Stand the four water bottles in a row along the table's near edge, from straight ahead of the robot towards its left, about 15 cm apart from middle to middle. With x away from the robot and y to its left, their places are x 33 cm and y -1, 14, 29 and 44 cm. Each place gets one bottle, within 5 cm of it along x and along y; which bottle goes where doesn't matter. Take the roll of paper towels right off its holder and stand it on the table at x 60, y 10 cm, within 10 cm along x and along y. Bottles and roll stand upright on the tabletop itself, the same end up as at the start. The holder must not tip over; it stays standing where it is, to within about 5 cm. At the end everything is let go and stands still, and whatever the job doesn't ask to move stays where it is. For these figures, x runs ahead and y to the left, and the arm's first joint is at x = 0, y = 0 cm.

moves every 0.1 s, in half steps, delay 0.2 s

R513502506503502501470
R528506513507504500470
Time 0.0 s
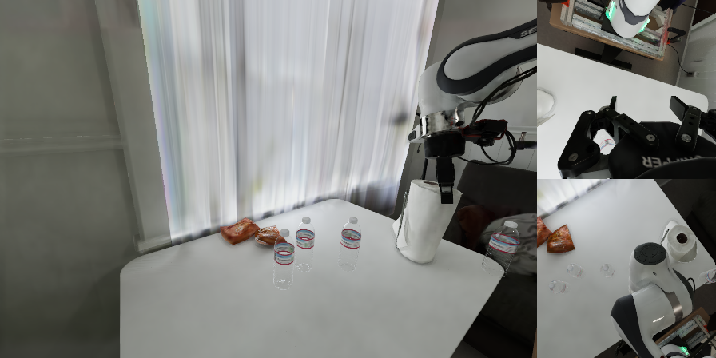C517 R608552368501592461436470429088e667465295

R570514530512508499472
R610520547516510499482
R649528557519510499492
R670534565520510501500
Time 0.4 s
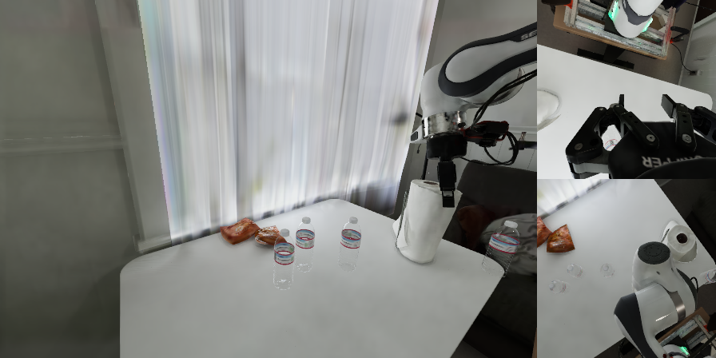C517 R612554371501593463434473430061e668465294

R679542566523510502500
R679550566523510502500
R677554565524510501500
R675558564523510499500
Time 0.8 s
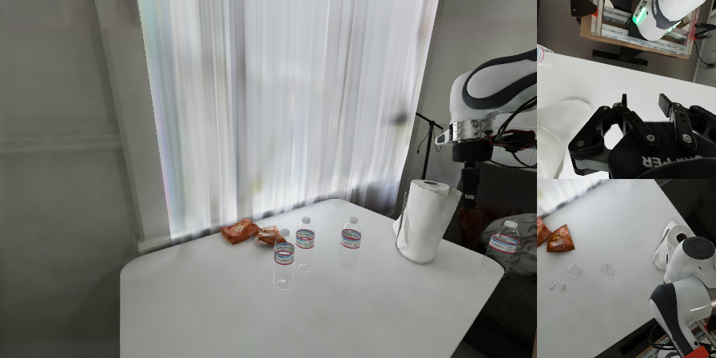C517 R634558381500595470430479432057e670466290

R674554567523510499500
R674550570522510497500
R677544575519508497500
R678540576518508495500
